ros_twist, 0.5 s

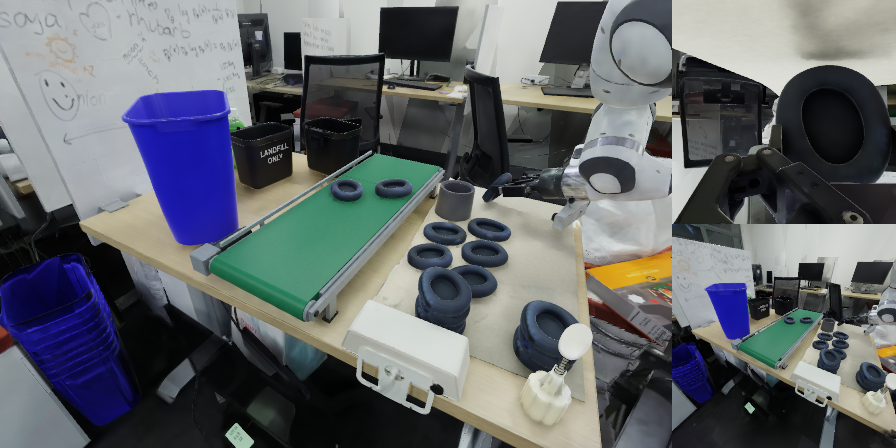R 653 -353 68, 91 7 -40, -8 100 0, 76. Camera 180 481 465, 72 -45 -53, -53 -85 0

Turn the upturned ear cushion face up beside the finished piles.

twist: {linear: {x: -0.052, y: -0.002, z: 0.016}, angular: {x: -0.01, y: 0.16, z: 0.00}}
gripper: {position: 0.089}
